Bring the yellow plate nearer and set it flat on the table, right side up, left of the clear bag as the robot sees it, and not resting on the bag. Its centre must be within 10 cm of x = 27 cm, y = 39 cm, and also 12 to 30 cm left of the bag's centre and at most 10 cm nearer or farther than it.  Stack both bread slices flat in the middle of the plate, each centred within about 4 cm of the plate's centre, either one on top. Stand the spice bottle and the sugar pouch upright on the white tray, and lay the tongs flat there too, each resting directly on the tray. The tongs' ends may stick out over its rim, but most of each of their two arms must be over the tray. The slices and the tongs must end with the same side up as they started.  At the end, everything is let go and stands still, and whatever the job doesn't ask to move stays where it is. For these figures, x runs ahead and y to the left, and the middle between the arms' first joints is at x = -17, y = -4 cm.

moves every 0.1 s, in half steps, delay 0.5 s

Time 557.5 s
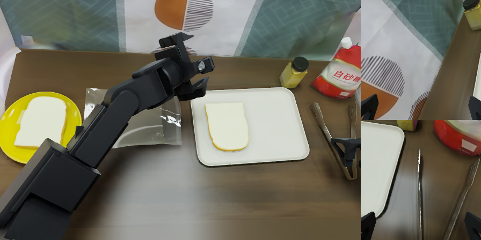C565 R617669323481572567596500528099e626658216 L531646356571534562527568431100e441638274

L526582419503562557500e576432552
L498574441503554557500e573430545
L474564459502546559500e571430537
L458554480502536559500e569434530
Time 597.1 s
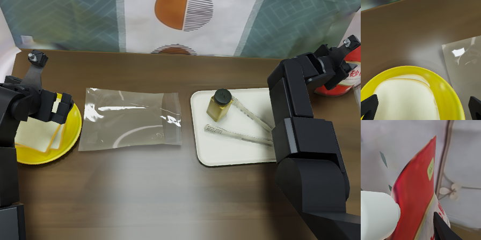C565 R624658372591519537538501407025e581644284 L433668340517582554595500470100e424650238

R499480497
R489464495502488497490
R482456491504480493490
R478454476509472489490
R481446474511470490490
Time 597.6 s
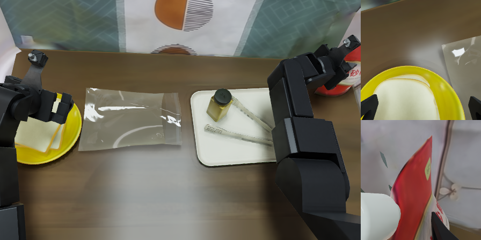C565 R624658372590521537538501407023e582645284 L433668340517582554595500470100e424650238

R478438471517468489490
R471432474518466490490
R473430475516470494490
R480430480516476494490
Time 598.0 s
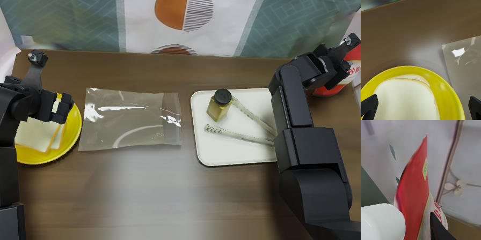C565 R620657371583527548550498414021e586650278 L433668340517582554595500470100e424650238

R484430485519480493490
R492446487515490495490
R493456488510492495490
R492460490510488495490e528500487
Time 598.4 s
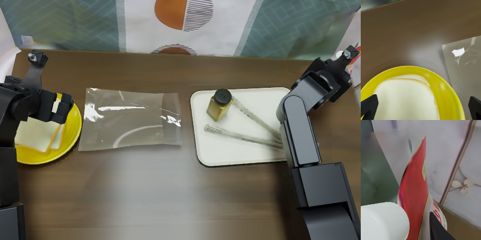C565 R614656365570526566569498428019e594658265 L433668340517582554595500470100e424650238

R492454487513488494490
R494452487512490493490
R490456486510490495490
R489456488512488496490
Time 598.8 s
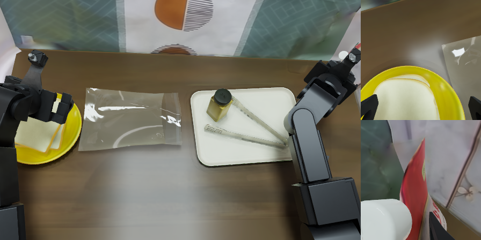C565 R611652364563523574576500435019e599660260 L433668340517582554595500470100e424650238

R495460490512494496490
R500462493510498495490
R499466497509500497490
R502464497510500495490
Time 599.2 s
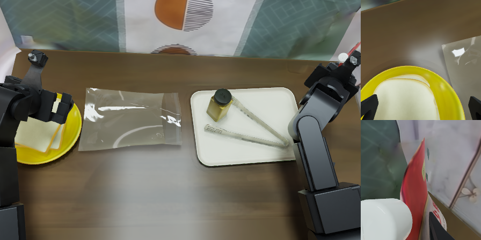C565 R609650362557522579581500441019e602660257 L433668340517582554595500470100e424650238

R502462497510500495490
R502464497509500497490
R501472498508500495490
R501482498
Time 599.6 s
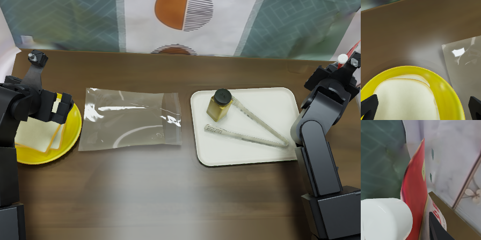C565 R608650362554522581583501444019e603660255 L433668340517582554595500470100e424650238

R500490500
R500492500
R500496500
hold
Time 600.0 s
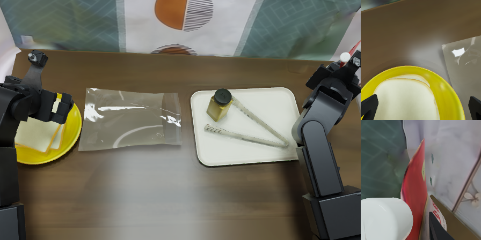C565 R608646361554519582583501444019e604660255 L433668340517582554595500470100e424650238

R499498502499498502490e501500498
R494504501498490503490e505502492
R489508502496482507490e510506480
R486518496492474509490e514508468
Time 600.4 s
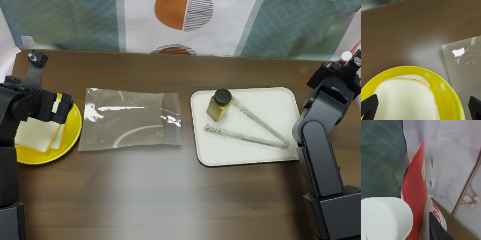C565 R608645361555518582583501444018e604660255 L433668340517582554595500470100e424650238

R480516490493468510490e520510458
R474516478492462512490e523512450
R465504473495456511490e522510448
R461484465501456510490e522508448
R460474455505456508490e522506448
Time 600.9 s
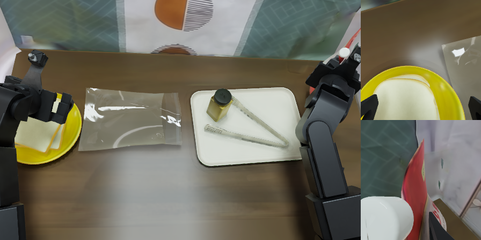C565 R604644364542520589590503457018e606661253 L433668340517582554595500470100e424650238

R457460448509456504490e521504449
R459460442511460502490e520504451
R462462442508462503490e518502454
R468468446507468500490e515502462
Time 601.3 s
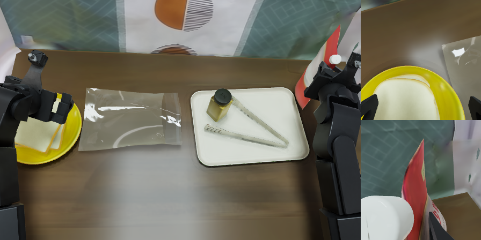C565 R595647359509527596599508488018e610662244 L433668340517582554595500470100e424650238

R482474455509478501490e511500469
R493486471503488502490e507500478
R500498486e500502488
R502502494
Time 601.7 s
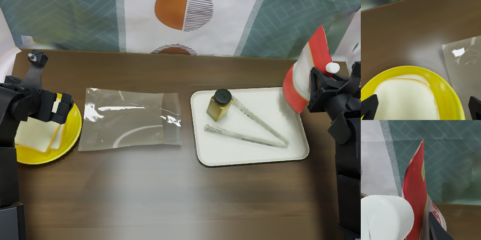C565 R583639349477521595597509522018e614663236 L433668340517582554595500470100e424650238

R501504496
R501504496
R501504496
R502502497
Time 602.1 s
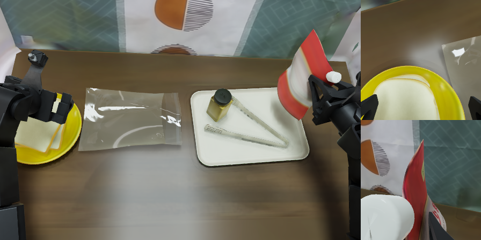C565 R581635343467517593594506532018e616662232 L433668340517582554595500470100e424650238

hold
hold
hold
hold
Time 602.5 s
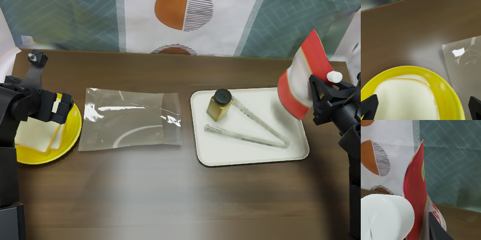C565 R581634343467517593594507532018e616662232 L433668340517582554595500470100e424650238

R498528499502500501490
R498556499
R502592501494500501490
R502602504493500500490
R502594504493500500490
R497576501
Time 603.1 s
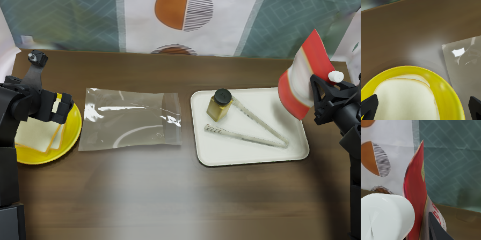C565 R580633342466513593594507534018e616663230 L433668340517582554595500470100e424650238

R496560502
R496544502
R496528502497500501540
R496520502496500499540
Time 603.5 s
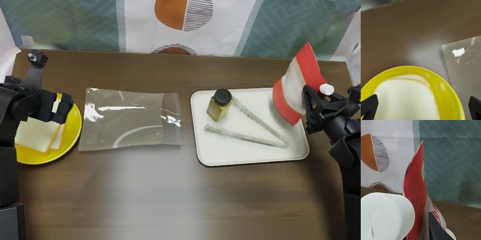C565 R582648342466513593594508534017e616663225 L433668340517582554595500470100e424650238

R496520502494500498540
R497518501496500499524
R497518501497500498510
R497518501
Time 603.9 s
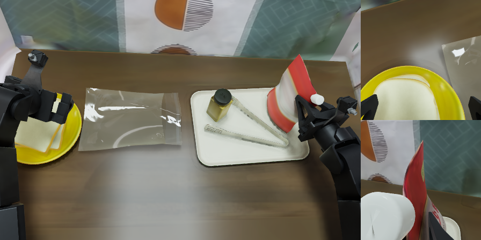C565 R581654342465512593594509534025e616664223 L433668340517582554595500470100e424650238

R499518502
R499512502
R499508502
R509500475493502496500
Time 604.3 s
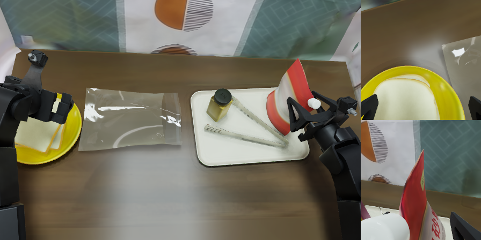C565 R581654342465513593594508534068e616664223 L433668340517582554595500470100e424650238

R521496447488504490500
R521478435492502490500
R525476440495502490500
R522474455497502491500
R513480473
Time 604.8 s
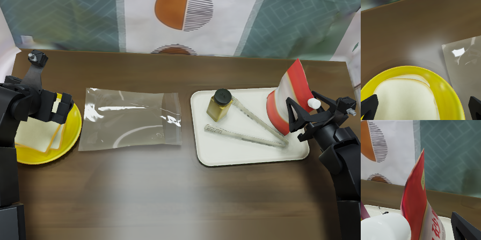C565 R582656341466517593594508533068e616664221 L433668340517582554595500470100e424650238

R510484478499502497500
R513490477498502496500
R510490473498500496500
R513492477
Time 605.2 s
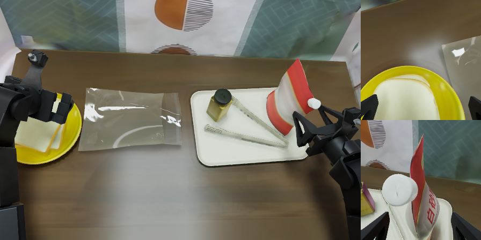C565 R585654331469525592595503531068e618663214 L433668340517582554595500470100e424650238

R512490482498502496500
R512492482
R509490479501500496500
R511492479499500494500
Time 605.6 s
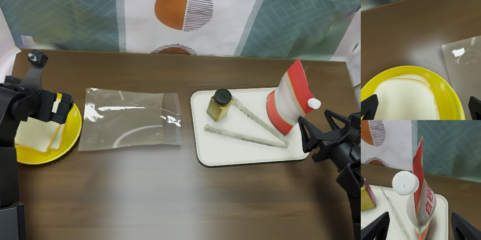C565 R586653327471528592595502530068e619662211 L433668340517582554595500470100e424650238

R509494487
R507492493
R505496496
R507496497
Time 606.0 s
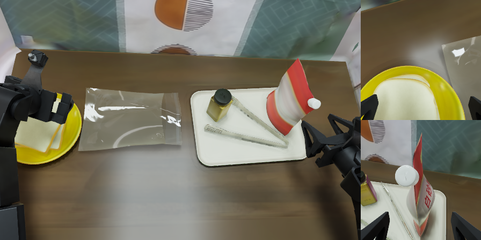C565 R587652324472529591596502529068e620661209 L433668340517582554595500470100e424650238

R507496497
R507496497
R505496496
R502498497
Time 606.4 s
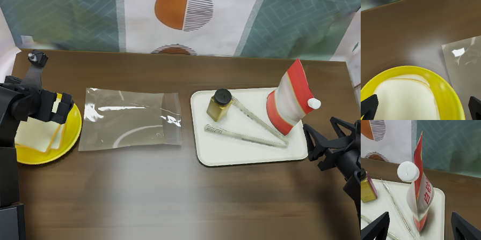C565 R587651323472530591596501529068e621660207 L433668340517582554595500470100e424650238

hold
hold
hold
hold
hold
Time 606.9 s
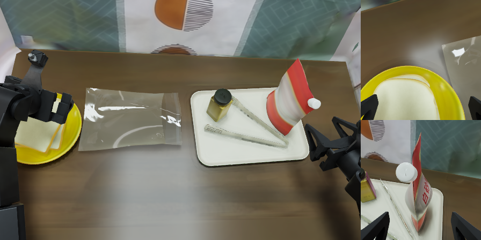C565 R588651323472530591596499529068e621660207 L433668340517582554595500470100e424650238

hold
hold
hold
hold
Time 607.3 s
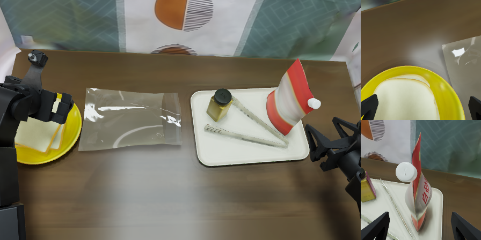C565 R588651323472530591596500529068e622660207 L433668340517582554595500470100e424650238

hold
hold
hold
hold
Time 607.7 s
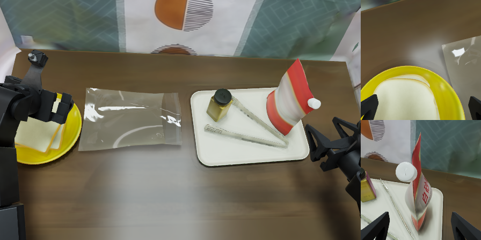C565 R588651323472530591596500529068e622660207 L433668340517582554595500470100e424650238

hold
hold
hold
hold
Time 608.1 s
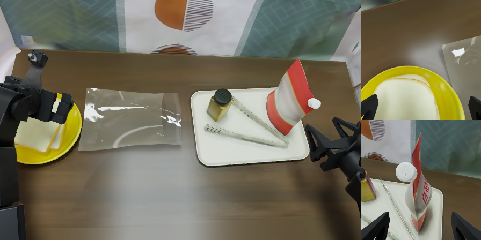C565 R588651323472530591596500529068e622660207 L433668340517582554595500470100e424650238

done
